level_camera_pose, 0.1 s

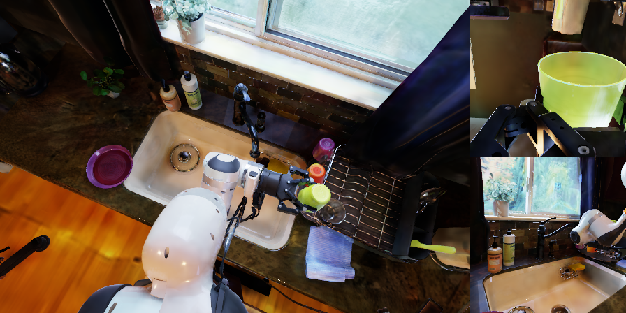R 243 653 104, 93 -11 -35, 35 7 93, 69. Camera 912, 1 94 33, 100 -1 0
R561663276593489465535507593069

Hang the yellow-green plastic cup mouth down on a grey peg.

R562663277593487466534501594028
